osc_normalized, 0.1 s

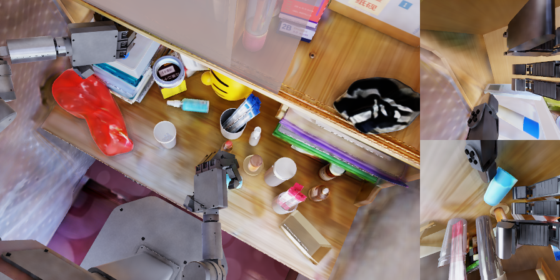R 409 -97 36, 38 -42 -83, -93 -19 -33, 44, tips -61 -65 138, -69 -115 136, -45 -132 134, -6 -90 64. L 573 357 277, 50 72 -49, 83 -56 3, 41, tips -57 84 127, -62 130 122, -40 156 128, -11 105 33. Camera 247 -128 1093, 23 12 -97, 47 -88 0

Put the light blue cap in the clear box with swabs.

[0.001, -0.003, -0.006, 0.000, 0.000, 0.000, 0.25, 0.000, 0.000, 0.000, 0.000, 0.000, 0.000, 0.000, 0.000, 0.000, 0.000, 0.000, 0.000, 0.000, 0.000, 0.000, 0.000, 0.000, 0.000, 0.32, 0.000, 0.000, 0.000, 0.000, 0.000, 0.000, 0.000, 0.000, 0.000, 0.000, 0.000, 0.000]
